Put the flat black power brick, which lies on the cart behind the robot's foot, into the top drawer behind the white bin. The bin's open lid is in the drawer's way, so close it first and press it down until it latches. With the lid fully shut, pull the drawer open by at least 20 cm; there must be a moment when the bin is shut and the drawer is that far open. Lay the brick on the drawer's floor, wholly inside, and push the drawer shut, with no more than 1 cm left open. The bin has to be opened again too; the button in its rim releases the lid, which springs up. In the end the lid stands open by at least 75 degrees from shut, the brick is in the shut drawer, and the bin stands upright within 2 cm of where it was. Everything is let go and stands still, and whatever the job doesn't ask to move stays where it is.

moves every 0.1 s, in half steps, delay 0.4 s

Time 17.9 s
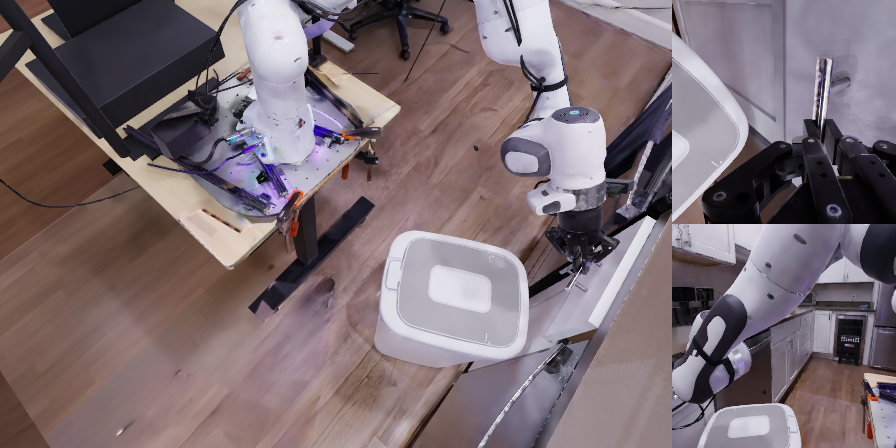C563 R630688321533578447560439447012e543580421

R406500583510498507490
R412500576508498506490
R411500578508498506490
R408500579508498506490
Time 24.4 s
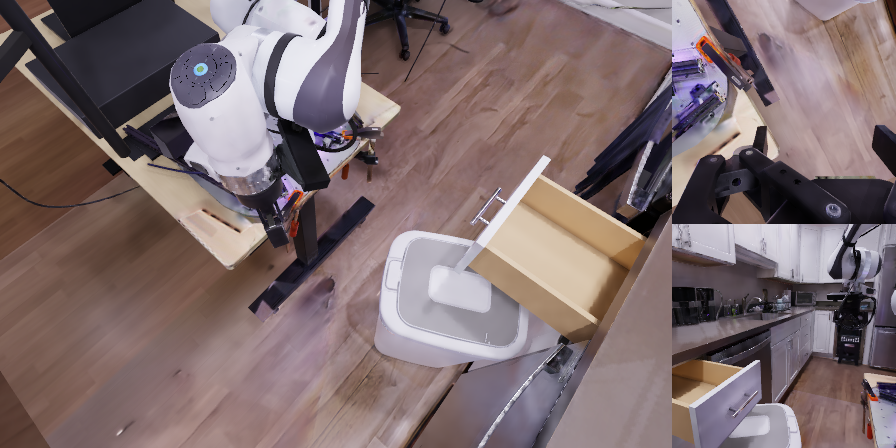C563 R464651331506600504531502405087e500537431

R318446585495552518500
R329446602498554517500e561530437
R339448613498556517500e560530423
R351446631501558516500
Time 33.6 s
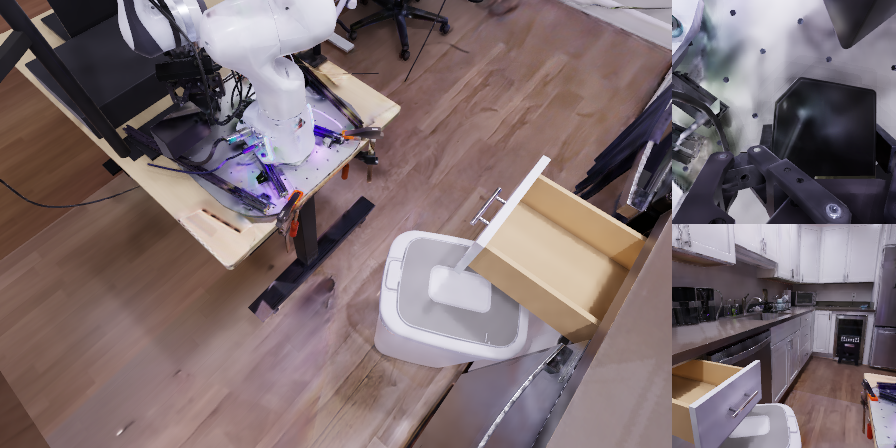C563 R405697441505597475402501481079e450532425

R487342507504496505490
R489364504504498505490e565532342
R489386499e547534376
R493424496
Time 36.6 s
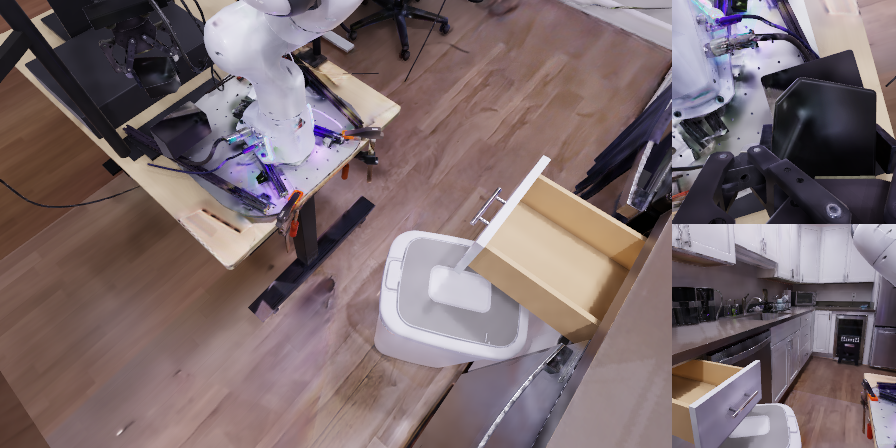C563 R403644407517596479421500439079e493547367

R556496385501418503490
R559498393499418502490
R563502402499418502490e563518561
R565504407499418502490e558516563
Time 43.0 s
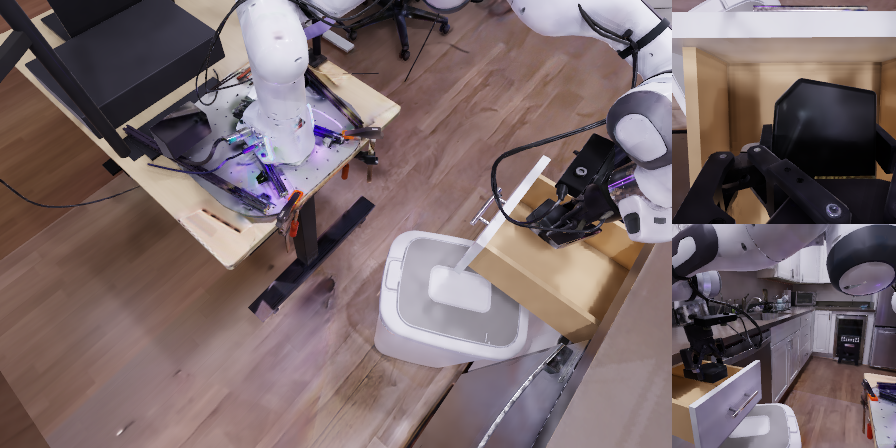C563 R610675338480597516566502575079e545583414

R507556499503500495490
R510542498503500495490
R512538499503500495490
R512538499503500495490
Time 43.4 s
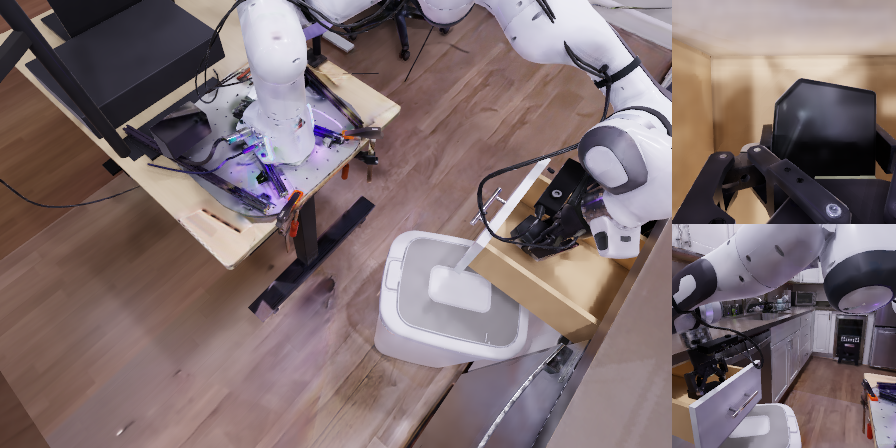C563 R609692338479597515566503575079e547589413

R510530498503500495490
R510520498
R511510496
R511506496503500495490
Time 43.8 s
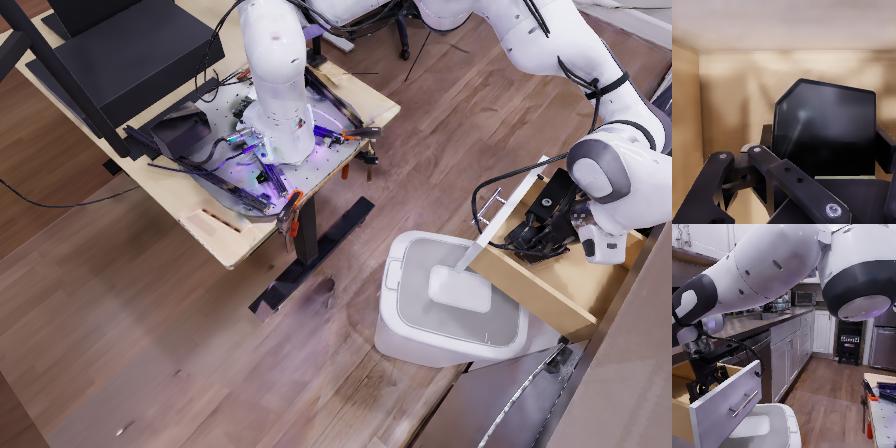C563 R609698338479597515566503575079e548592413

R511506496
R508504497
R505504498
R501504498
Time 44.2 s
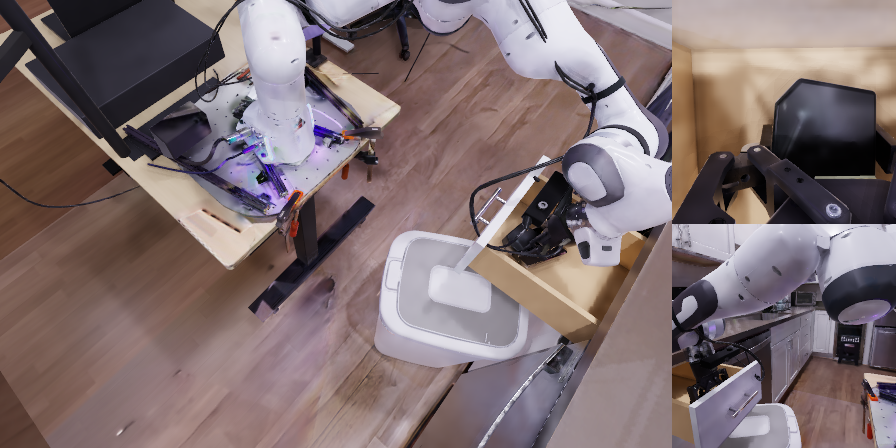C563 R610700338480597515567502575079e548593413

R500504500
R498504499
R498504499
R497504501
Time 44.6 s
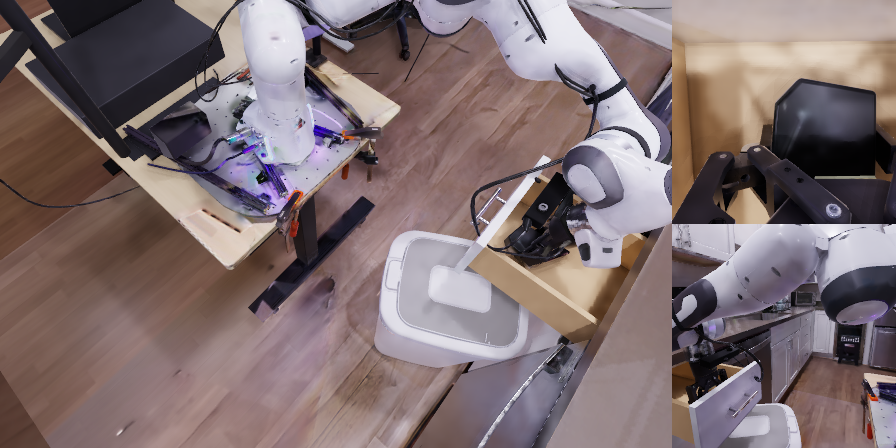C563 R611700338482597516567500575079e548593412

R497504501
R497504501
R497504501
R495504502
R495504502
R495504502
R496502503501500503514
R496502503501500503509
R496502503502500501509
R497500501500500500505
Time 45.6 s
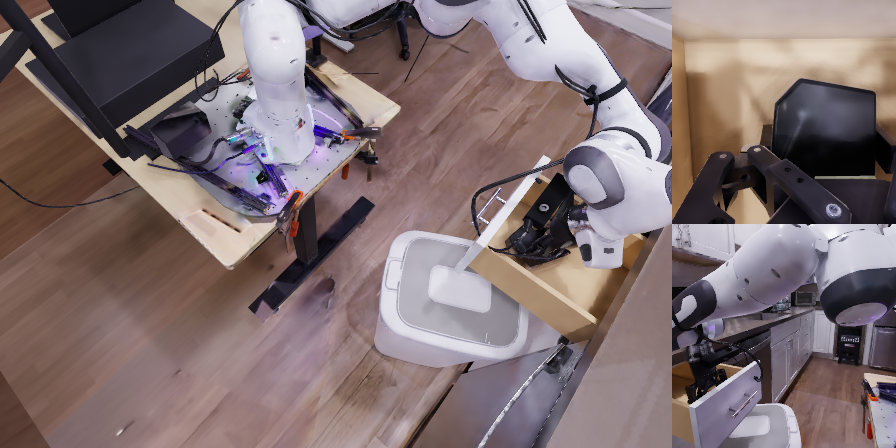C563 R611700338482597516566500575079e548594412

R506468496
R514436494
R517392493
R516360495
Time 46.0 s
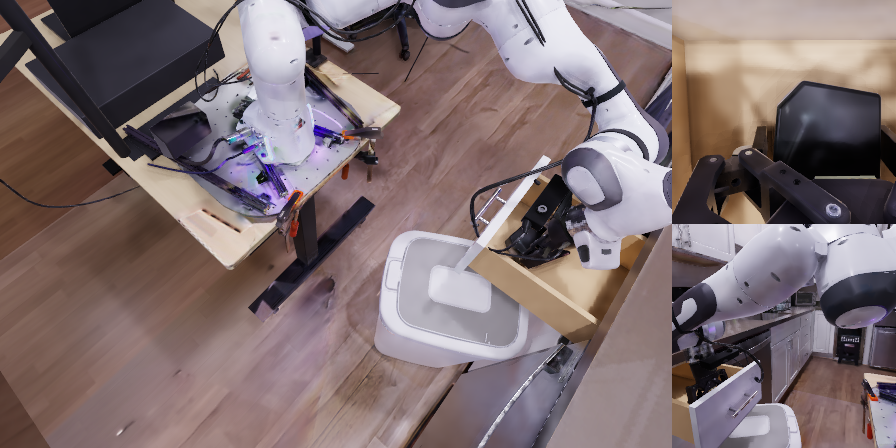C563 R610702338481597516566501575087e548594412

R502330505503502499487
R490312515502502501487e462382503
R469310534499502497476e448360532
R455314549496504494485
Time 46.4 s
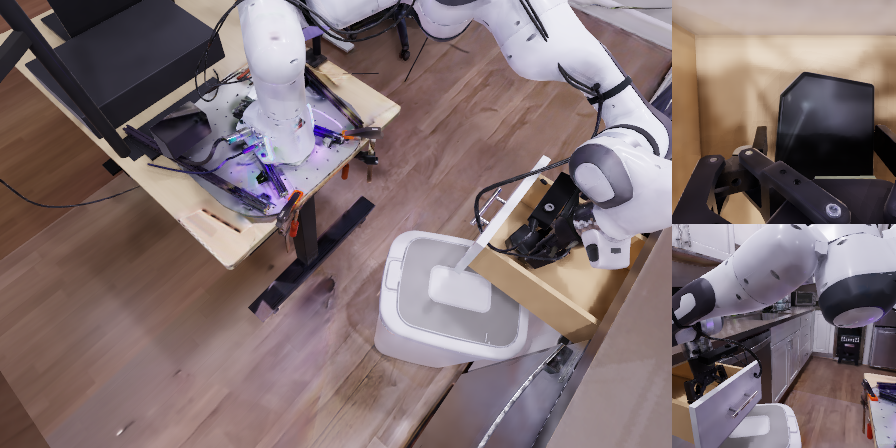C563 R612693335482597515565501576087e547592412

R428350576490506484466
R424406578492506485474
R403440594485504477482e373354631
R414478573488502483492e391386595
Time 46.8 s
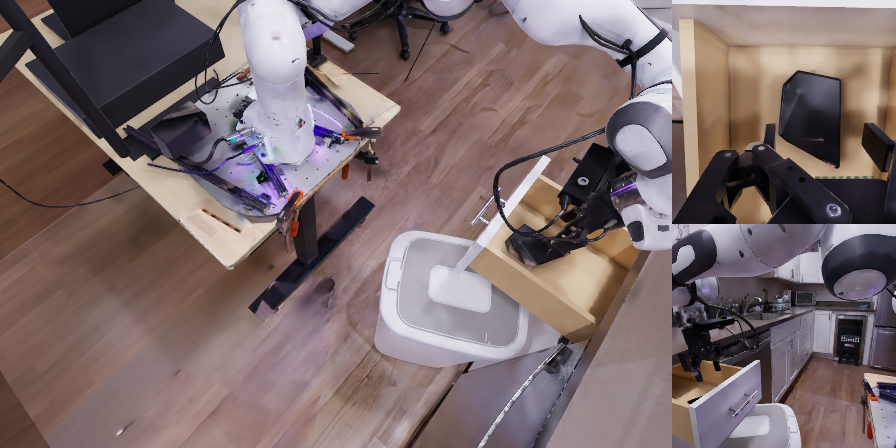C563 R612666335483598512564502577066e543579415

R398498583483500476480
R408512570488500480480
R397518580484500474483
R407522572487498478492
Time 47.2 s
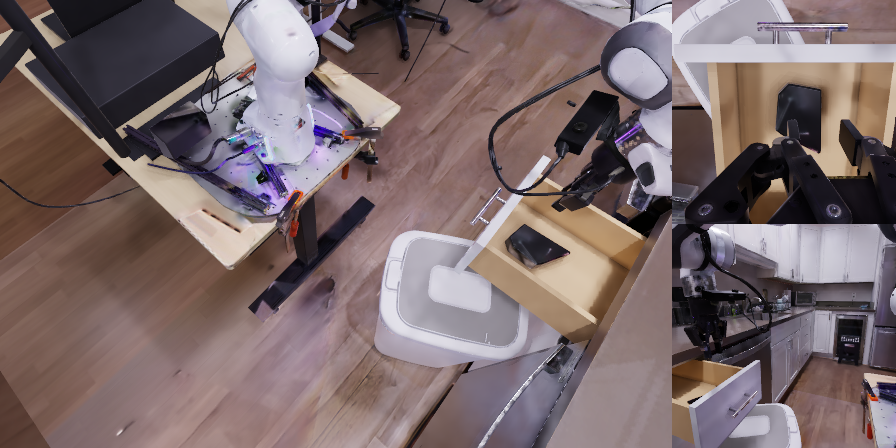C563 R605650344493600503566502575039e532564431

R404546579481498468480
R398570581474498462480e352452575
R418602555475498465482e399458532
R437622531479498476492
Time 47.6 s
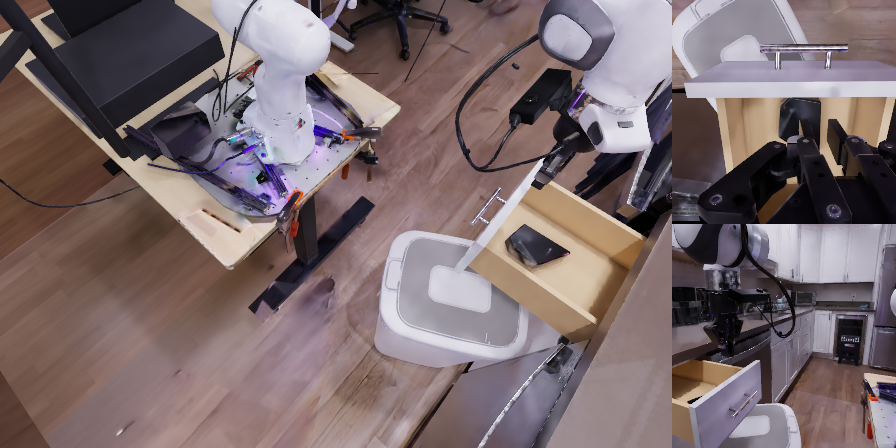C563 R595649352505600492567503575019e516555446

R466628501486498484500
R491624482492498489500
R508608475496498491500
R521592477498498490500
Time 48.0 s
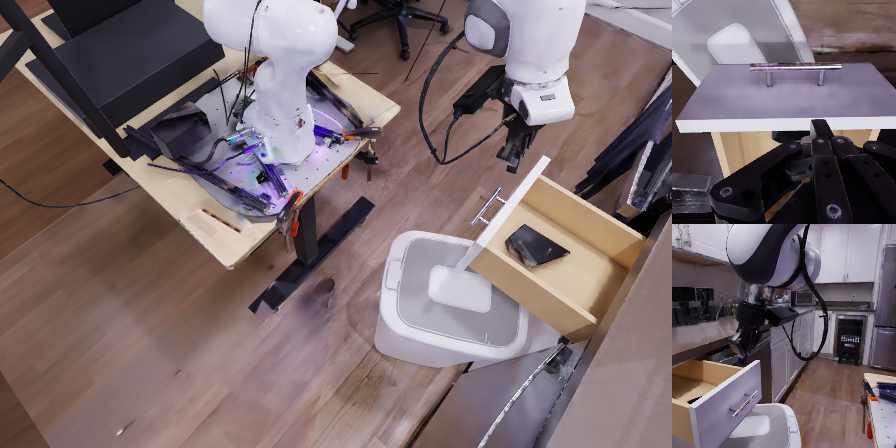C563 R587658362524595478566501575000e504552456

R522554487500498491500e549490426
R517526497501496494500e522482444
R510504507
R504496513
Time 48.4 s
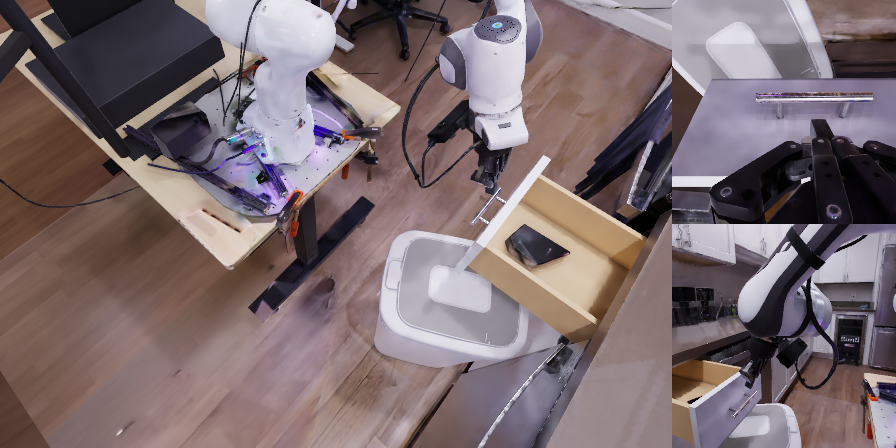C563 R586676358528592473567502574000e511553452

R499496515
R496498516
R494498512
R493500510
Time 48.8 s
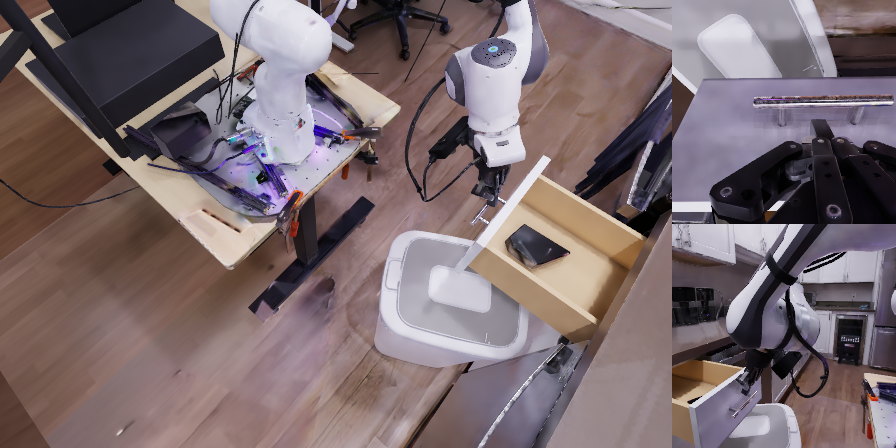C563 R589680356529592472567501574000e516554447

R492500507
R494500504
R495500502
hold
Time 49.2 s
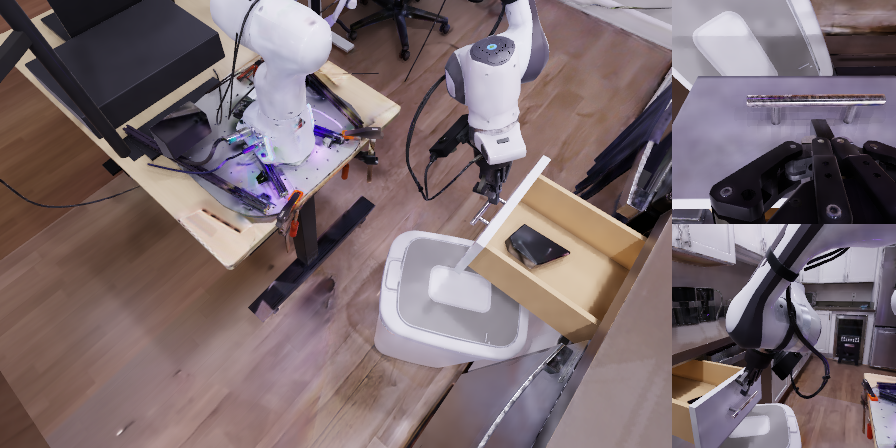C563 R589680357530591473566501575000e516553445

hold
hold
hold
R522502480496502500500
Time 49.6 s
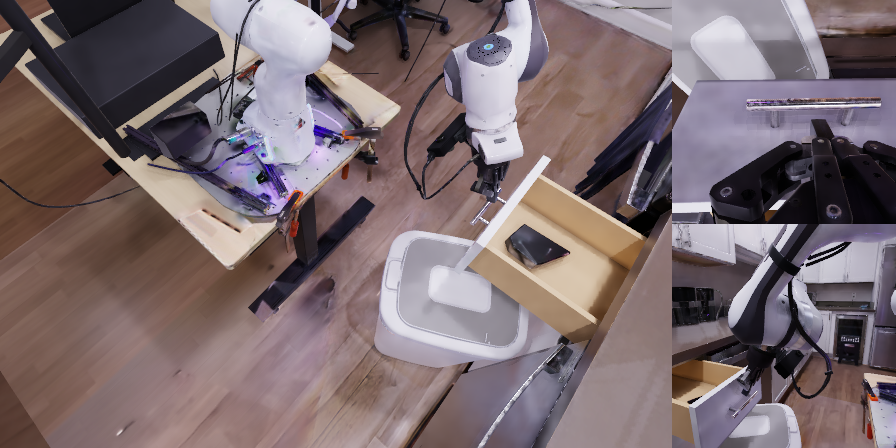C563 R588679358531592474566499575000e515551443

R542502461493502496500
R563502442492502494500
R577504427490500493500
R573506432489500495500
R583506425490500493500
R587506421488500492500e570564482
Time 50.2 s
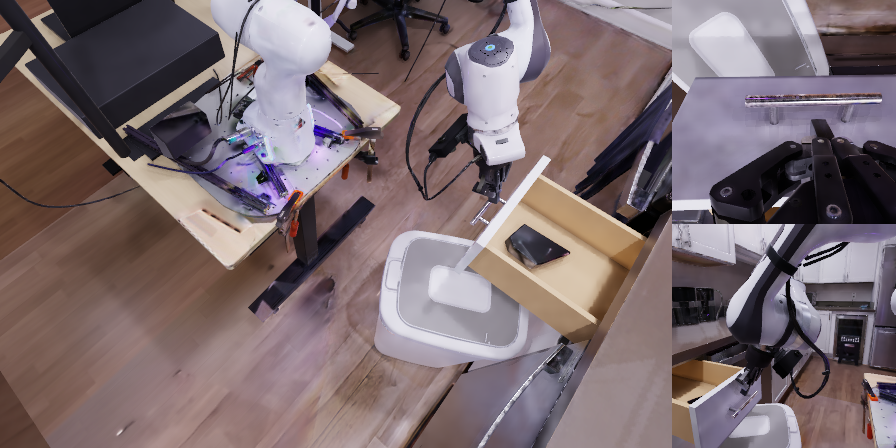C563 R591679356532591473566499575000e517552442

R582506427490500493500e564560481
R585506425490500493500
R589508422490500493500
R581508429490500493500
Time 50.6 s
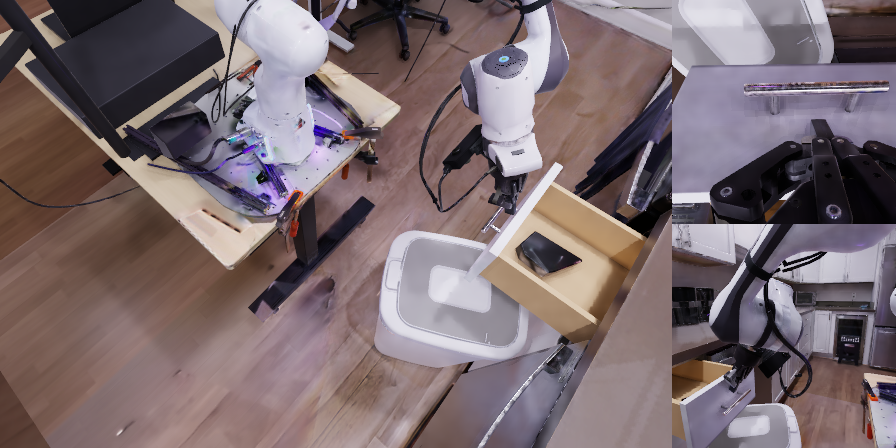C563 R599679348535589470566499575000e523557440

R585508426490500493500
R590510425490498493500
R583510430490498493500
R588510428490498493500e553570462
